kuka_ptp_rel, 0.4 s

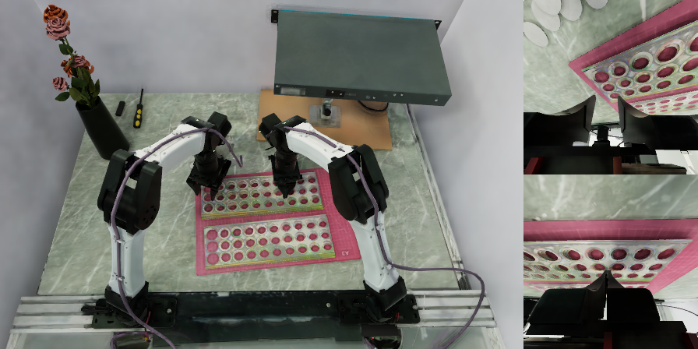R joints 31 129 102 -64 0 26, 331 -86 22, -1 -1 -100, 9 -100 1, 0. L joints -26 119 91 -62 -1 -6, 323 145 41, 2 0 -100, -35 -94 -1, 44. Camera -170 6 949, 52 -2 -85, -2 -100 1

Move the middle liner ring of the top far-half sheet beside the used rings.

L: PTP_REL {A1 0.43, A2 1.65, A3 -0.25, A4 2.17, A5 0.07, A6 0.51}
L: GRIP(44.8)
